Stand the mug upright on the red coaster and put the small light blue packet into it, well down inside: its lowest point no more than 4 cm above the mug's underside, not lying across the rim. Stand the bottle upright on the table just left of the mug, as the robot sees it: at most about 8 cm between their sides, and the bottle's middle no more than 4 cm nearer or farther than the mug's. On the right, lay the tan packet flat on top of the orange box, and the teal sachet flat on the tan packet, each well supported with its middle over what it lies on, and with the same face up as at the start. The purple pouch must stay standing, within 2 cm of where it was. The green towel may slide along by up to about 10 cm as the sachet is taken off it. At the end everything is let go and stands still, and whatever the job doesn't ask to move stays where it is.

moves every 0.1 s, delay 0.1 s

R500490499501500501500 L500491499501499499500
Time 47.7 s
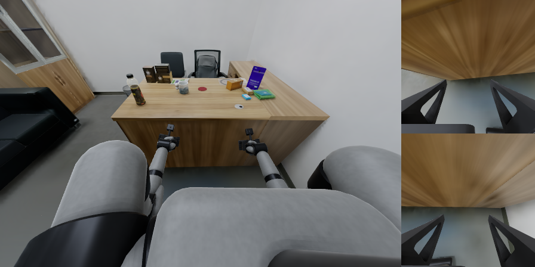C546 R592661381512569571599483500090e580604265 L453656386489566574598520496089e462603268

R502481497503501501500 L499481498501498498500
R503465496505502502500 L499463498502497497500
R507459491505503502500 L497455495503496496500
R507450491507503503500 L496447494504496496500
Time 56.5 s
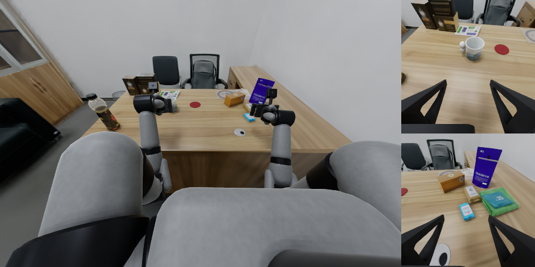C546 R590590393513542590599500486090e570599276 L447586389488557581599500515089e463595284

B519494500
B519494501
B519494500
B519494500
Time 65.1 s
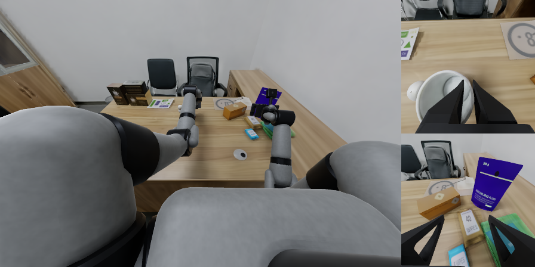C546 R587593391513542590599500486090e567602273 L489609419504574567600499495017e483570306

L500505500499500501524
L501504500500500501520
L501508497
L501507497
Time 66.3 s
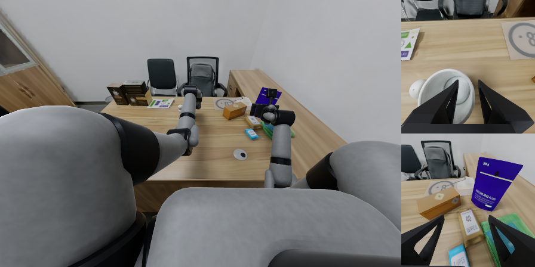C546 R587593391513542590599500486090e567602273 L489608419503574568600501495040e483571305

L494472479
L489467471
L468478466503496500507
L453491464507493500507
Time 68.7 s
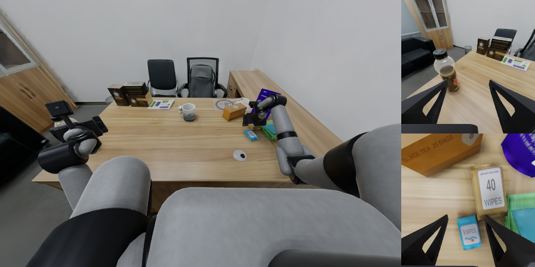C546 R577624381498593537600500504074e581587289 L378581331441526577580502561087e450611242

R501493501e505499501 L469489475504493502500e499502503
R503499500 L478494483504496501500
R503501499 L490499493
R503502499 L496500497
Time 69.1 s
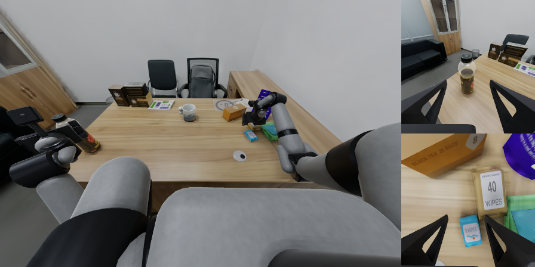C546 R577623382497592538600501505074e581585290 L368579322434522572574501567088e451611241

R502501499
hold
hold
hold
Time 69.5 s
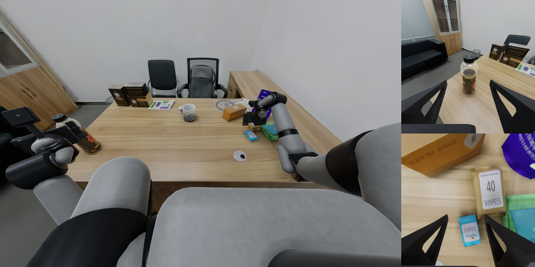C546 R577623382498592538600500505074e582585290 L368579322435522573574501567088e451611241

hold
hold
hold
R500503497498500500500
R501505495495500500500
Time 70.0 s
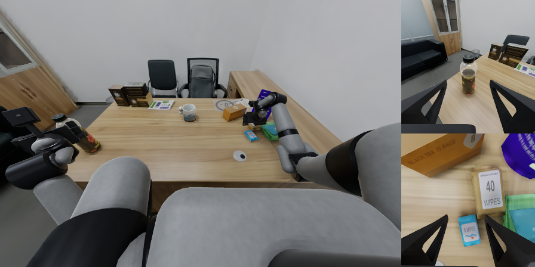C546 R577623381498593537600500505074e582584290 L368579323435521573575501566088e451611240

R501504493494500500500
R501499495495500500500
R500498496495500500500
R500497498497500500500
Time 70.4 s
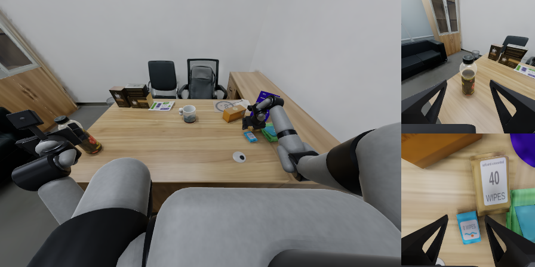C546 R578626381499596529600500504074e581580293 L368577325435521573575500566088e452607242

R500498497497500500500
R500500496495499500500
R500501495494500500500
R502499496495500500500
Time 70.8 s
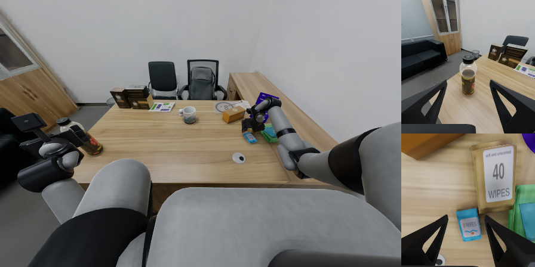C546 R582630376499598522600500505074e586577292 L372580322435521573575500567088e458608238

R500499496495500500500
R499498498496500500500
R500499499497500500500
R499501499497500500500
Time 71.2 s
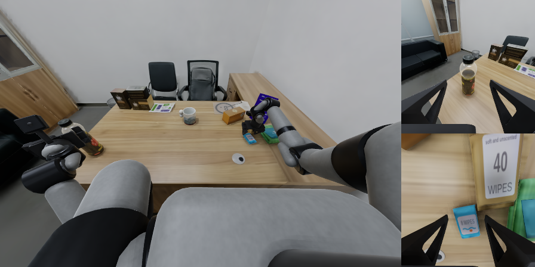C546 R580636373500599515600499505074e583578292 L369585320435521573575500566088e455612236

R498503498497500500500
R497504498497500501500
R495504499497499501500
R497501501
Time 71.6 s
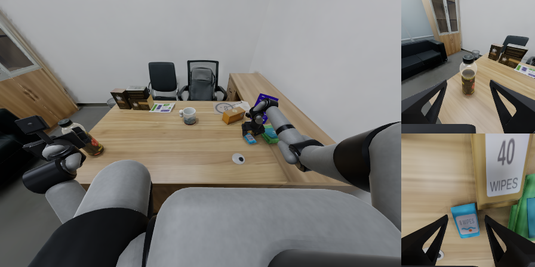C546 R580639370501600509600498505074e582576294 L369586320435521573575500566088e455612235

R497500502
R498503503500500501500
R497506502
R498505502500501501500e495498503
